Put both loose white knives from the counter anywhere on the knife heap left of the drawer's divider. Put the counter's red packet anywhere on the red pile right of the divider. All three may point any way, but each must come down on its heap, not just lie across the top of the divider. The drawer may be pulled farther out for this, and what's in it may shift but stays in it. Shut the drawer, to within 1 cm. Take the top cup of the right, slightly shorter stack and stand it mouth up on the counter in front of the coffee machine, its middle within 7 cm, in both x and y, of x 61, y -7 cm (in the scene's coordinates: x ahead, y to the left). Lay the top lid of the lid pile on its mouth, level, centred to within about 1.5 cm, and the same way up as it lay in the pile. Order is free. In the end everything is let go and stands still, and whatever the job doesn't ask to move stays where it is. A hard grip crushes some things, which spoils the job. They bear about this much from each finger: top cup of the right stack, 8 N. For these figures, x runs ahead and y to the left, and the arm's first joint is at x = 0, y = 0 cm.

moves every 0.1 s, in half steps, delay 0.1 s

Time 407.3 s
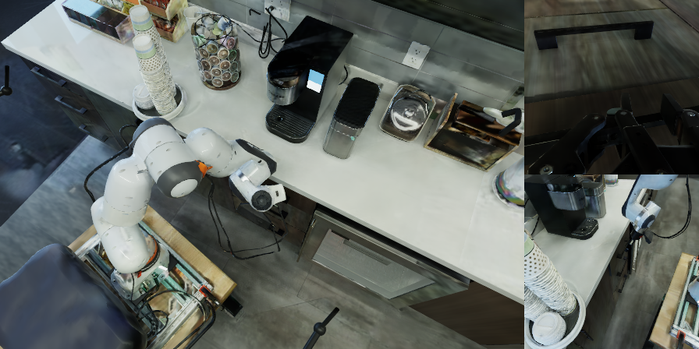C563 R503835400501589546415477547034e443681355

R522500519
R522500521
R521500517
R518500512
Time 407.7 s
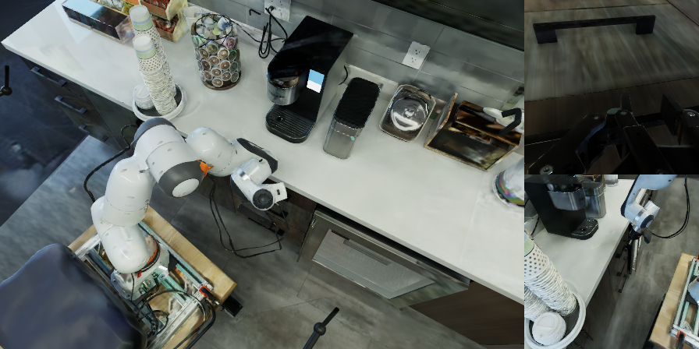C563 R505835402502589546414478546034e444682356

R515500507
R511500505
R509500504
R509500504
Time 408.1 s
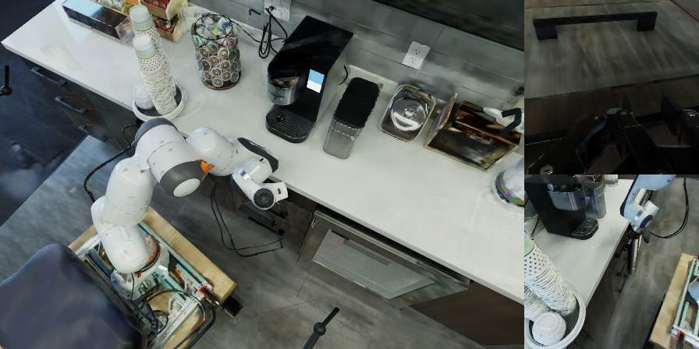C563 R506835403502589546414478546034e444682356

R507500504
R507498504
R505498503
R505496505
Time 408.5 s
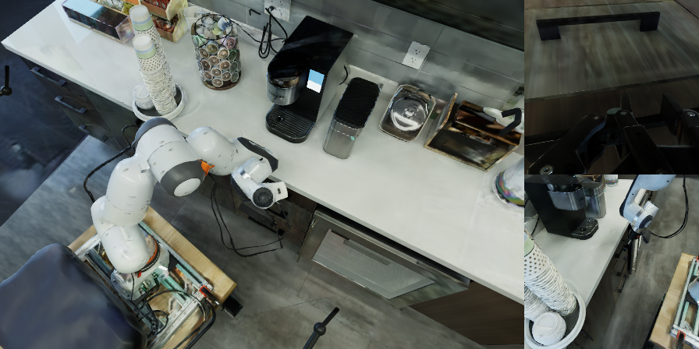C563 R506835403503589546414479547034e444682356

R505496505
R505496505
R505496505
R505496505
R505496505
R505496505
R483458494511496498500
R459418482517492496500
R435380479526486494500
R411352476532482493500
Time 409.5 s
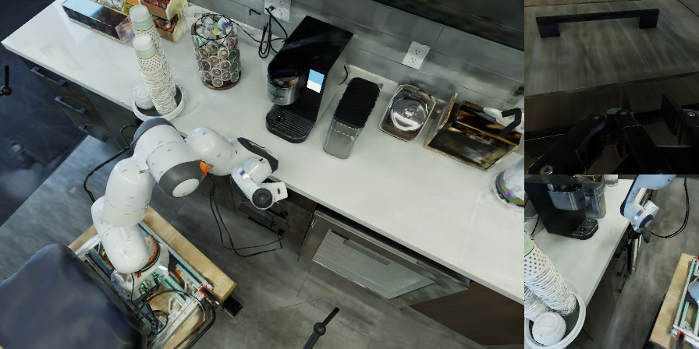C563 R506832403504588548414479547034e442680354

R418380473526484496540
R401386484526484496540
R387394499528480496540
R374392521530478495540
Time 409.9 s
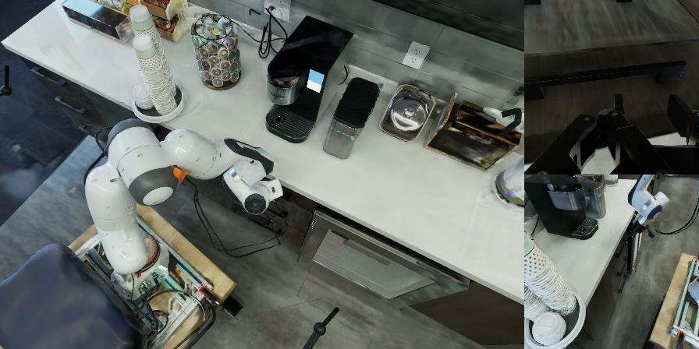C563 R499815403504580559411476539051e431670345

R369386534532476493532
R367384544534476493523
R366384547535476492514
R366386547535478492500
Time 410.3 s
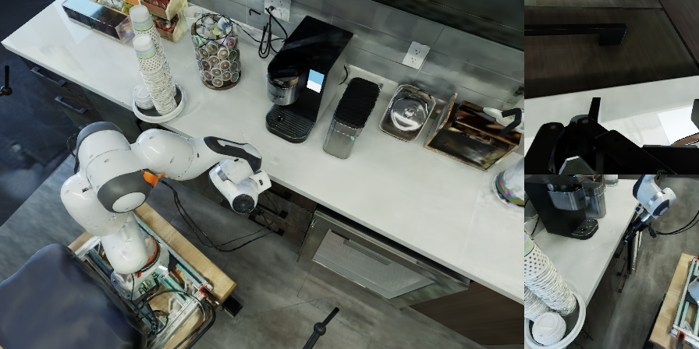C563 R486799412499570571408472526086e418664339

R367388545535478492500
R368390546535478492500
R369392544535478492500
R371394544533478491500
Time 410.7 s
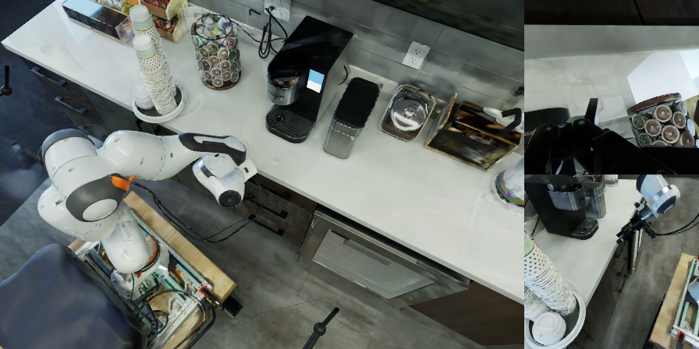C563 R473785422495559581405472515088e405661333

R373394543533478489500
R373396543535478490500
R376396541535478490500
R378400542535480490500
